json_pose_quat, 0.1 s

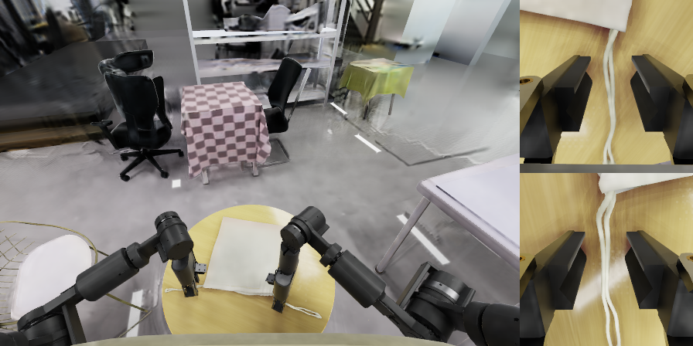R 417 -71 14, 0 1 -100, 90 -43 0, 29. L 463 220 14, 1 0 -100, -99 -13 -1, 29. Base. Camera 115 -1 787, 78 0 -63, 0 -100 0
{"right": {"position": [0.417, -0.071, 0.014], "rotation": [0.003, -0.847, -0.532, -0.002], "gripper": 0.029}, "left": {"position": [0.463, 0.220, 0.014], "rotation": [0.001, -0.751, 0.660, -0.003], "gripper": 0.029}, "base": [0.000, 0.000, 0.000]}

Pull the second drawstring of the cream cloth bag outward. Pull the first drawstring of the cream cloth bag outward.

{"right": {"gripper": 0.026}, "left": {"gripper": 0.026}}
